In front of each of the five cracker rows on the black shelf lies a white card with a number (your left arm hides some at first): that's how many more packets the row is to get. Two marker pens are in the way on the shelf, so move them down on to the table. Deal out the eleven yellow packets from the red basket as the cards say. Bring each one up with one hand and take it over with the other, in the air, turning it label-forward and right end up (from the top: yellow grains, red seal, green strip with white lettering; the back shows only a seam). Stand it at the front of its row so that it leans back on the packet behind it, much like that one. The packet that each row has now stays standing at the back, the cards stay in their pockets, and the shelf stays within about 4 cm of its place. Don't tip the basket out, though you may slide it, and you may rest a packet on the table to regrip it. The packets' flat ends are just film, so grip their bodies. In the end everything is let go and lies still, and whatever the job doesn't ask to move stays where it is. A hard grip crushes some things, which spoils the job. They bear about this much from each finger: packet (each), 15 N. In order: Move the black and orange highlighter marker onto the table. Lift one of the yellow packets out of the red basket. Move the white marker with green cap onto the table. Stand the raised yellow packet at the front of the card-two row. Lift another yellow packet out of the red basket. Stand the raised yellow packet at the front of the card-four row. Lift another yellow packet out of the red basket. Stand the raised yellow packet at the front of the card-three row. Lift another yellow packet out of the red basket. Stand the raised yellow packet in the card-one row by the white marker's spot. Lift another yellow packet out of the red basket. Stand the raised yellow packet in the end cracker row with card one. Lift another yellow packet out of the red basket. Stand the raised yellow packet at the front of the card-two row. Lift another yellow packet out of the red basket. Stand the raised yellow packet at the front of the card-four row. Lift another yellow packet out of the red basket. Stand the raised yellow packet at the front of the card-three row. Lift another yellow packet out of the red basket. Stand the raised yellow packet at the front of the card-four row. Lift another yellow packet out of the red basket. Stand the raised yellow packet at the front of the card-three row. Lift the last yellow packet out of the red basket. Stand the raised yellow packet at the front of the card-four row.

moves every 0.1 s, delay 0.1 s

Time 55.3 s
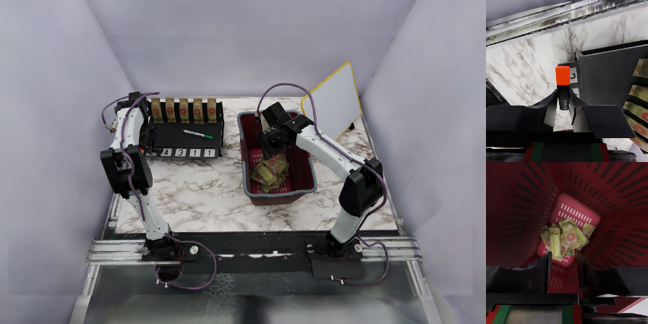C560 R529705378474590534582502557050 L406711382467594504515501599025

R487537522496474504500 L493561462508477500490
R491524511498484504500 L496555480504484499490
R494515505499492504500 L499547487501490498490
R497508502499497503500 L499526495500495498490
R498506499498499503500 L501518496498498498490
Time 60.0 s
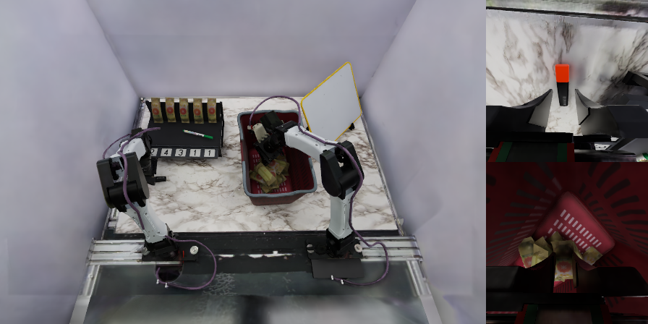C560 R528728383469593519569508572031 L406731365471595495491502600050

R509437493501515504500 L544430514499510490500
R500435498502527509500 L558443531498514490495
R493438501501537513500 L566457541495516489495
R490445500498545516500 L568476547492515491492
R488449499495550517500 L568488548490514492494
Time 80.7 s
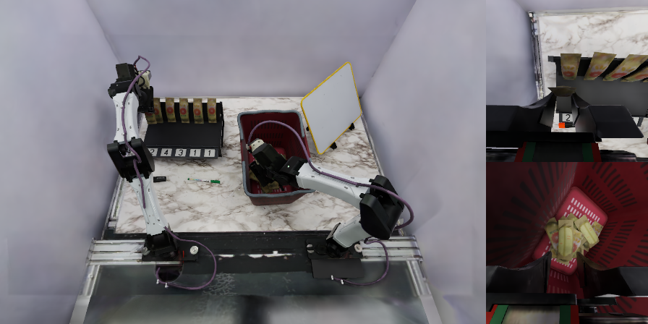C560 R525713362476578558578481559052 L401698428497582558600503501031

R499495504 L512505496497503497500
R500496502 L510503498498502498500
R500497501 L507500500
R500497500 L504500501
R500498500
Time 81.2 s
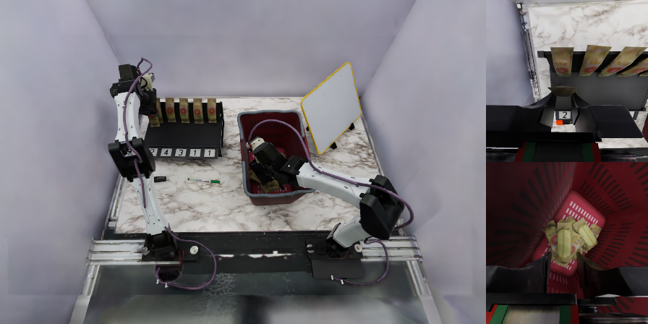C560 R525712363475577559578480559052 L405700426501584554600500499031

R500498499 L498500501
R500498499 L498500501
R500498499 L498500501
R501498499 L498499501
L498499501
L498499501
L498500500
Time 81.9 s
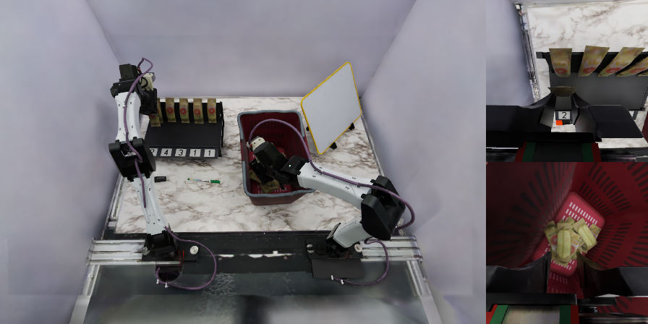C560 R525711364474576559579481559052 L405700426501584554600500498031

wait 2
R500508502499504502500 L498502501499499502500
R500514504499508505500 L497505503498498504500
R502524504499508505500 L497510509498498505500
R502531505499508505500 L499515514497499505500
R503531505499505502500 L502515515498500504500
R502527505499502500500 L504513515498500503500
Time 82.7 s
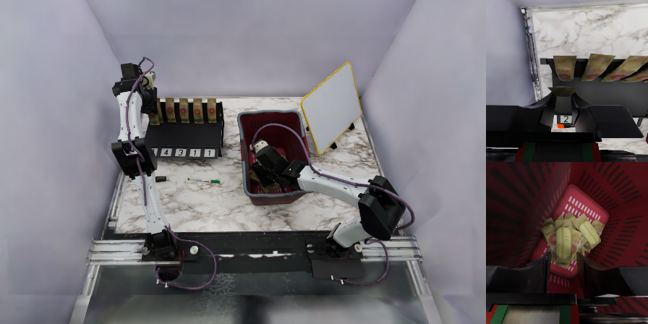C560 R527718363476577559582483555052 L403702431497583555600503500031

R500519505499501500495 L503509508499500502500
R499513504499501500495 L502503506501500502500
R498508503500500500492 L502502499
R499507502499500499492 L502497500
R499508501499500499492 L502489502503500501500
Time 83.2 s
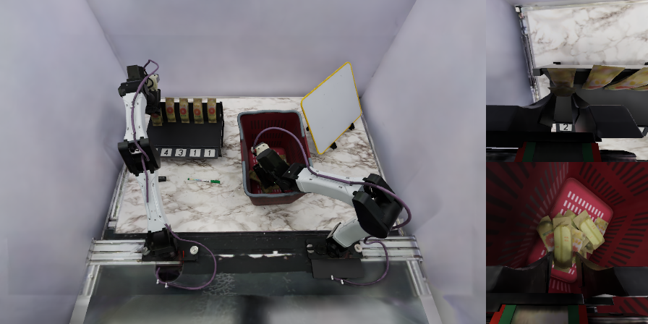C560 R528722363476577560582483554045 L404708433497585552600504499031

R499508501499500499492 L502486503504500501500
R499508501499500499492 L501486503504500502500
R500507501499500499492 L501486503504500502500
R500507501499500499492 L502486503504500501522
R500505501499500499492 L502486503504500501522
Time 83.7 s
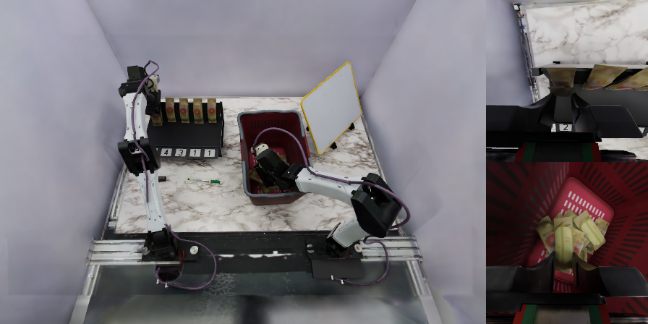C560 R527723364476577560582484554032 L404708433497585552600504499033

R501504500499500499492 L502487503504500501517
R501503500499500499492 L502488501503500501500
R501502500499500499495 L501489500
R501502499499500499495 L500489499
R501501499499500499506 L499492500
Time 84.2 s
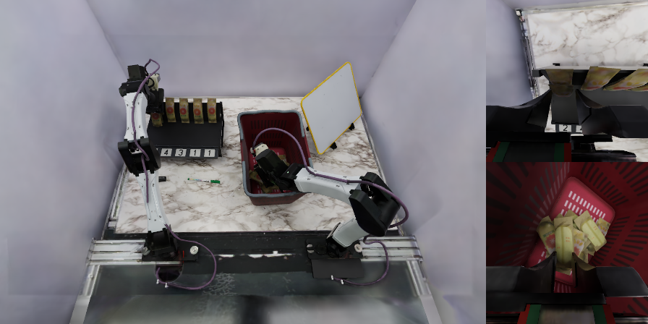C560 R527724364476577559582484554029 L405706434497584554600505499052

R503494498499501498500 L499493496
R504486496499502498500 L499492491499500499500
R503473494499503499500 L500480484
R502461493498504500500 L499469479500500499500
R494446498500511513500 L499460474501500499500
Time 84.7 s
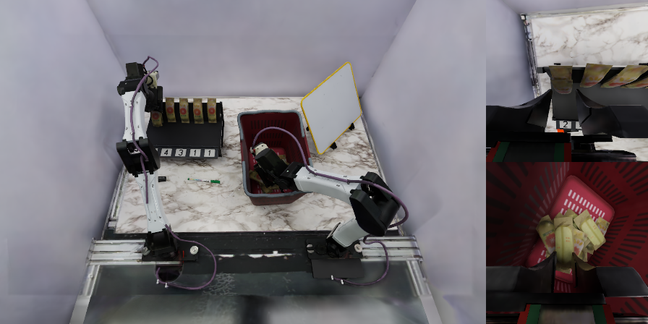C560 R528723363478579558582483554029 L405702433496583556600505499052

R484433505503517526500 L500450473503500499500
R480432509504528542500 L501461479
R479437510502536553500 L500479485500501499500
R481442512500540559500 L498502492497501498500
R481445513498540561500 L497526494492501497500
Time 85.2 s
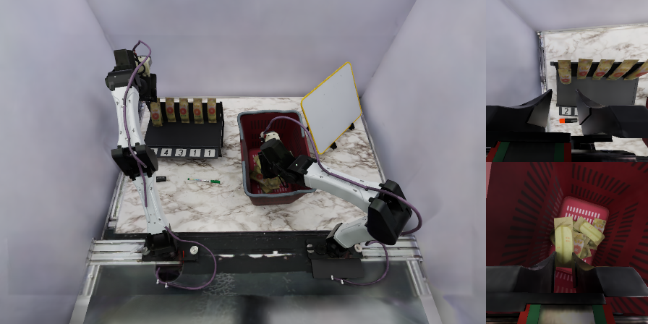C560 R524707365470571564594510532030 L406680428494576565600508500052

R482447512497537561500 L497529497492500497500
R483445513497536562500 L496526499493500497500
R486447511497531558500 L496523500494500497500
R490448509497528553500 L496521500495501497500
R494459506499518537500 L496521500495501497500
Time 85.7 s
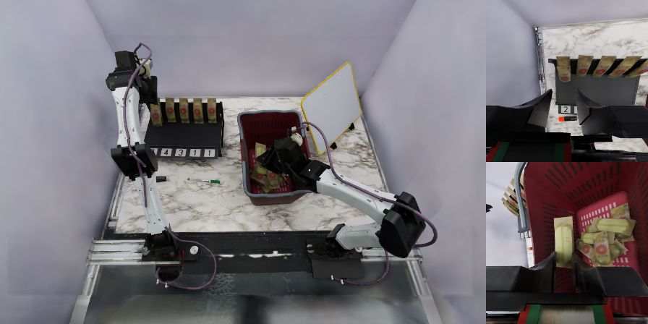C560 R520696368463554576576565490030 L406682427495578563600507499052

R496470503501511523500 L496523500494501497500
R498478502503506513500 L496523500494500498500
R499482501503503509500 L495523500494500498500
R500482501504502507500 L495523500494500498500
R500482500504502506500 L496522499494500498500
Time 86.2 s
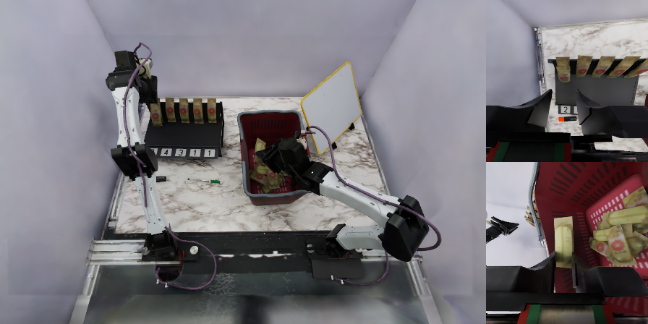C560 R519692369462549578560578480030 L406683427496578562600506499052

R500482500504502506500 L497514499496500499500
R500482500504502506500 L500503499
R500483500504501505500 L502495500
R500488500503501504500 L502493501
R499495500 L501493500
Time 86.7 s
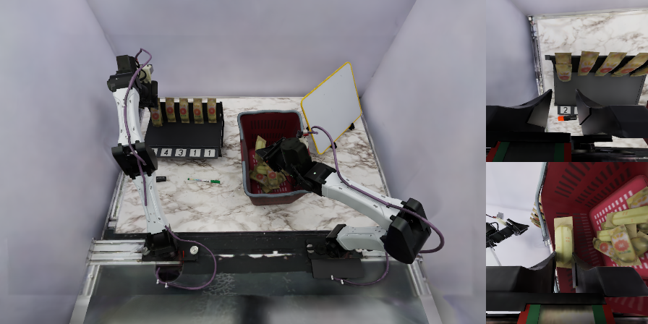C560 R519687369460545580555581482030 L405690427497582557600504499052

L501493500
R500503500 L501493500
R500503501 L501494500
R500502501 L501494500
R500502500 L501494500
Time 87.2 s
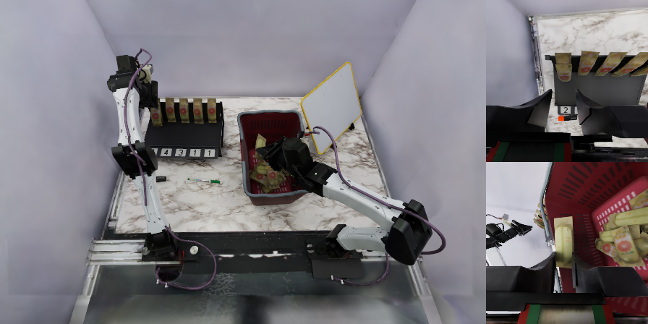C560 R519687370461544581554582482030 L405690427497582557600504499052

R500502500 L501494500
R500502500 L501493501
R500502500 L500494501
R500502500 L499496501
R500502500
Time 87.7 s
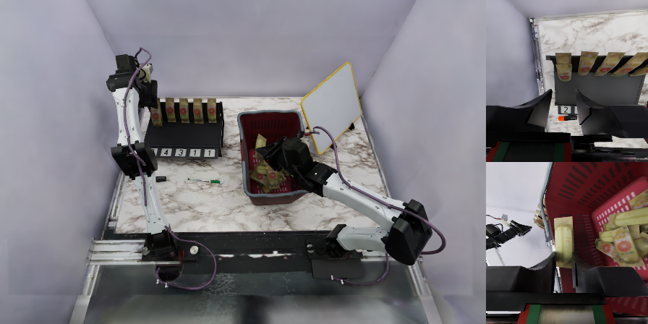C560 R519687370461544581554582482030 L405688426497581558600505499052

R500502500
R500502500
hold
L500503500
L500505499
L500506499
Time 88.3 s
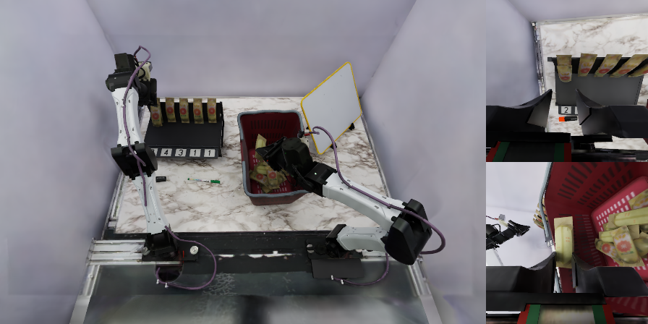C560 R519687370461544581554582481030 L405686427496580560600505499052

L500507499
R493491502502500504500 L516506493496500491509
R487483504503501508500 L531505487495501483510
R478463507506503519500 L555490473493502470507
R470443509508504530500 L574473460492503460500
R464421510511505541500 L586449451493503454500
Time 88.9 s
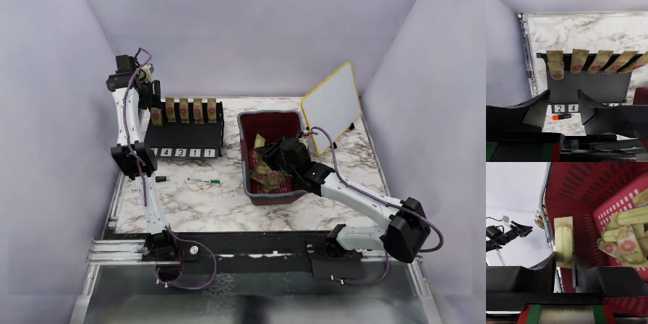C560 R517686370460542581550584481030 L411689424508582556600491499061

R462405511512505548500 L592434446494503452500
R463398510512505552500 L592430444492504451500
R465396508511503554500 L590435443489506451500
R469398505510502554500 L587439446485508451500
R472400503509500554500 L584444446482510452500
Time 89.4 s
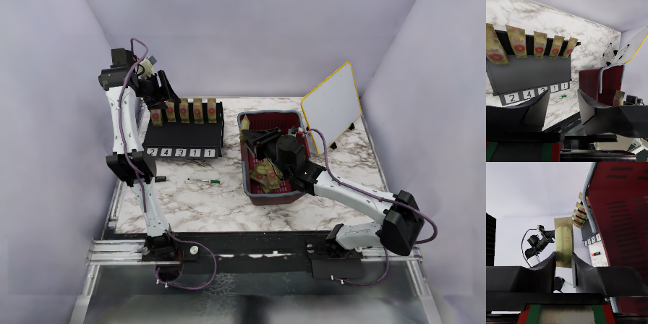C560 R502661374451510587499599488030 L442664407553567552580439497061

R476410501508499549500 L582441446479512453500
R479419499507498544500 L579437444478514453500
R488440497505498531500 L574432445480517457500
R495457496504498521500 L569432446482519459500
R502471496503499512500 L559441456487518468500
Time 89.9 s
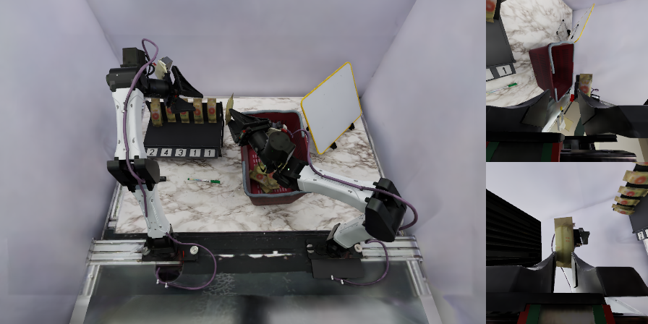C560 R492642376452486587460591492030 L469645390586541530542409504061

R504478496503499508500 L551454463490517475500
R503481496503499506500 L536470476494511484500
R502481496503499505500 L525487486495507491500
R502482496503499505500 L514496493496503495500
R502482496503498505500 L507497495497502497500
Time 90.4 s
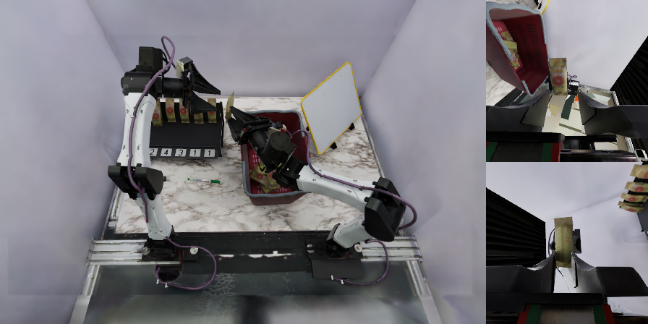C560 R493641376453485587458590493030 L482636382595526517525404508061

R502482496503498505500 L505498495497502497500
R501483496503498504500 L504497495498503498500
R502484496502499504500 L504497495499503498500
R502487497502499503500 L504497494499503498500
R501491497 L504498494499503498500
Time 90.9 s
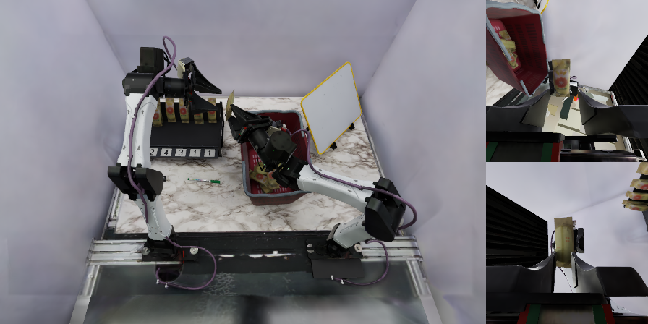C560 R493638376454483587455589494030 L483636382595526517525404509061

R501496497 L503498495499503498500
R501497497 L502498496
R500497497 L501499497
R500498498
hold
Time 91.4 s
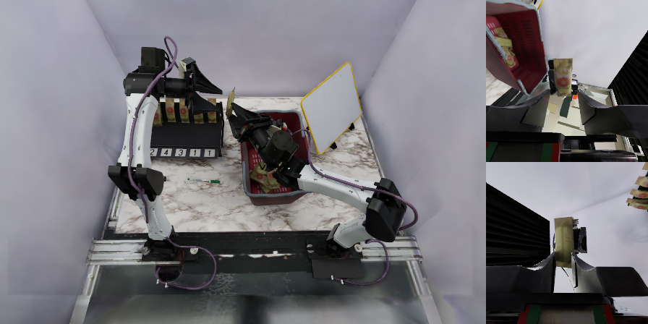C560 R494636375454481587453588495030 L484635381596524514523403509061

R498502499
R499502500
R499502500
hold
R499502500
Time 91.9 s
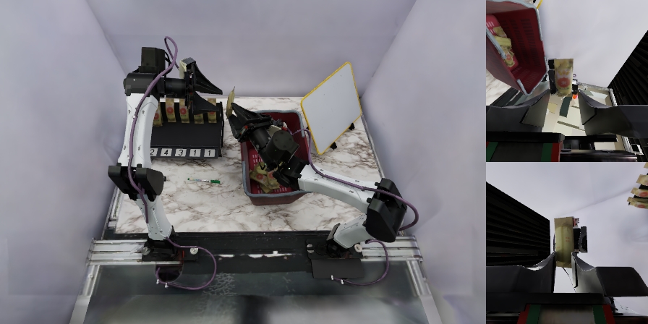C560 R494636375453481586453588495030 L484635381596524514523403509061

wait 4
L505501505502498500500
L510500510505497500500
L521500510505496499500
L528497509507496499500
L527498505505496499500
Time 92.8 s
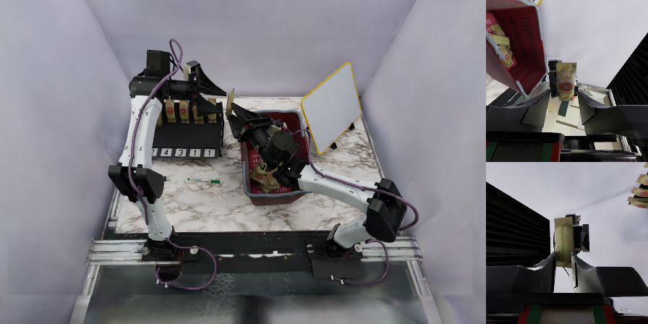C560 R494636375453481586453588494030 L489638380596524513522403512061

L521497504504496499500
L510497506503496500495
L502498508502496500495
L499498508502496501492
L499498508502496501492
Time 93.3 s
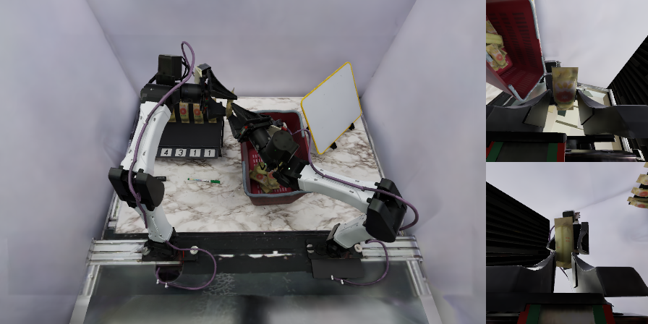C560 R494636375453481586453588494030 L494638379597523512522403511056

L499498508503496501492
L499498508503496501492
L499498508503496501492
L499498507503497500492
L499498505502498500492
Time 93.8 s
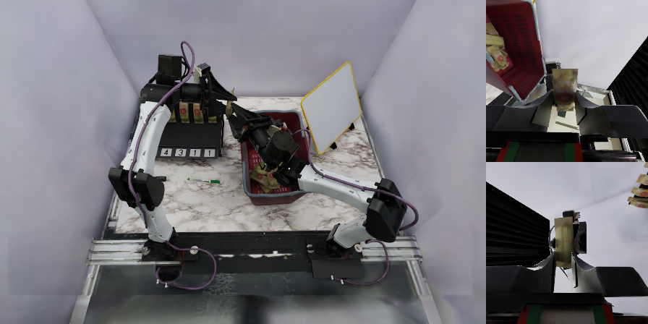C560 R494636375453481586453588494030 L494638380596523514522403511043

L499498503502499500492
L499499501501499500492
L499499500500499500492
L499499500500500500492
L499499500500500500492
